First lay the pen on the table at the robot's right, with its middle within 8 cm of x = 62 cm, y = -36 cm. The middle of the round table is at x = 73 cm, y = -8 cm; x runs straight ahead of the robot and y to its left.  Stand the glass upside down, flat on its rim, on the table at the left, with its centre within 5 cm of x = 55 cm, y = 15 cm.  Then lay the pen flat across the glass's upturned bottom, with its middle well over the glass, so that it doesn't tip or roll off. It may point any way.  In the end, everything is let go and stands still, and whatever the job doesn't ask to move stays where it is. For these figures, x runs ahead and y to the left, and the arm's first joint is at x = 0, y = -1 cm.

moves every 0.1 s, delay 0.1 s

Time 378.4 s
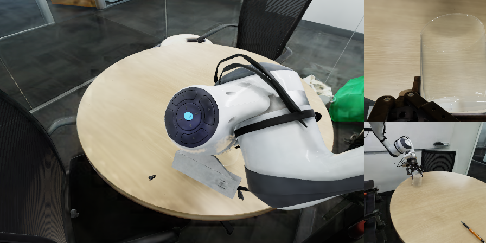C545 R531610342535574557415500552081e594482274

R495511510505500497490
R496512508504500497490
R496511507504500497490
R496512507504500497490
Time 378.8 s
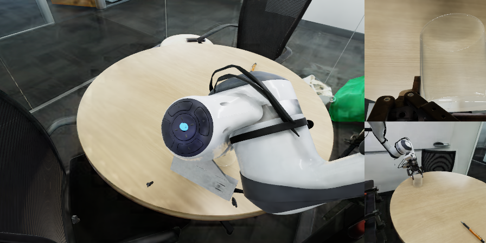C545 R531611342535573558415499552081e593485274

R497513507503500497490
R497512506503500497490
R497512506503500497490
R497511506503500497490
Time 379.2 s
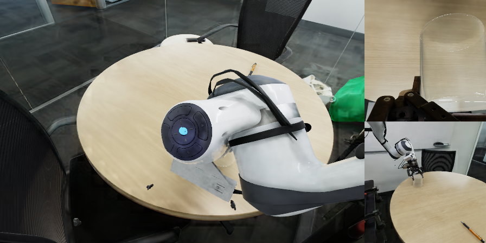C545 R530612343535573559415499552081e593486274

R497510505503500497490
R497509505502500497490
R497509505502500497490
R497508505502500498490
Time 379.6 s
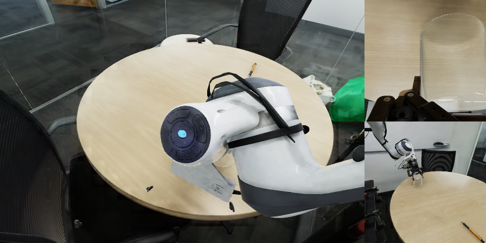C545 R531613343536572560415499552081e592487274

R496506504
R497503502
R498500500
R499498498
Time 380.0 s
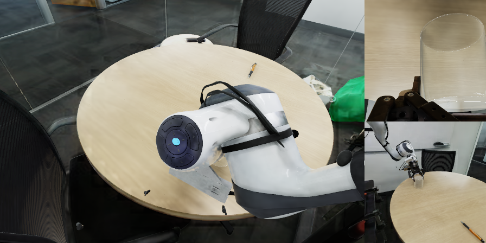C545 R530615345537570561415499552081e591490275

R500498498
R501498498
R502498499
R502498499
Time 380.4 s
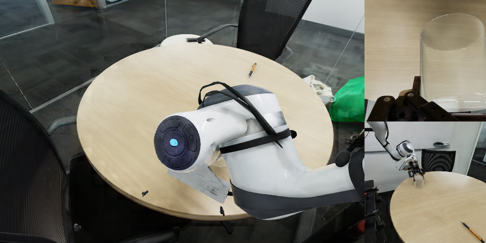C545 R529615344536570561415499552081e591490275

R502498499
R502498499
R502499499
R502499499
R502499499500500500514
R502499499500500500508
R499492494500500500508
R495486488
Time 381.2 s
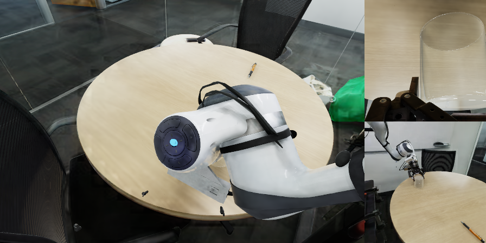C545 R529615344537570561415499552089e591489275

R492481482
R489477479499500500500
R487477479494500504500
R486478481489500508500
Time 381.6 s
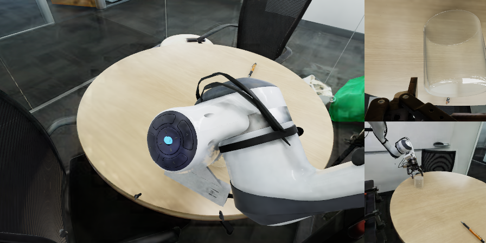C545 R527608339536571560415499552089e593485275

R490478486483500510500
R495480488478500512500
R500481494475500514500
R504482498474500515500
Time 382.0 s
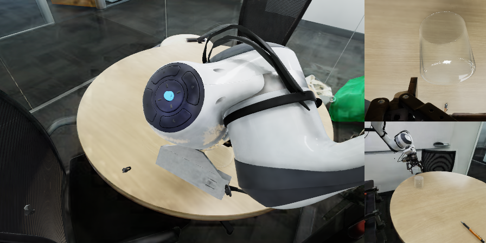C545 R523600336529582550415498553089e597475279

R507483503474500515500
R510484505474499515500
R510485507474499515500
R510486509475499516500
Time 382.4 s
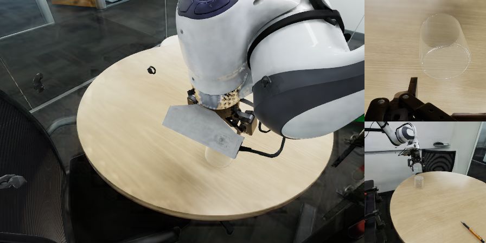C545 R525595339519594529416500554089e604463290

R510486511479499514500
R510486513483499512500
R506491508489499509500
R502497502493499506500
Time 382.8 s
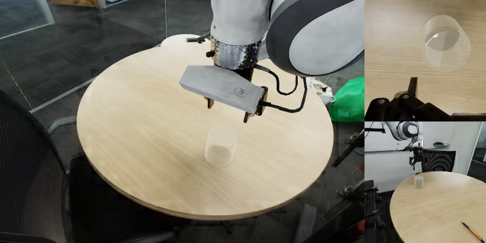C545 R528589344510599512416502554089e610455299

R498502498496499505500
R496506497498499504500
R496507499498499503500
R497506502499500503500
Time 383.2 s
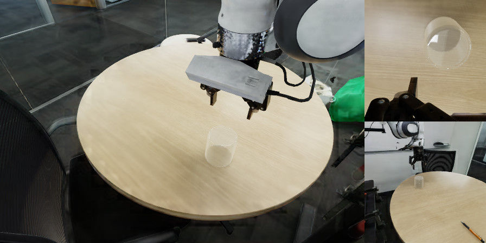C545 R529589342508599509415501553089e612453301

R497505504
R498504504
R498503504
R498502503
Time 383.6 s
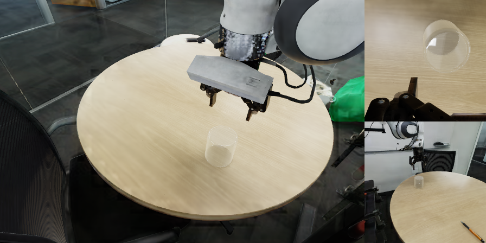C545 R528590343505600508415500553089e612453301

R498502502
R499502501
R499502501
R498501501
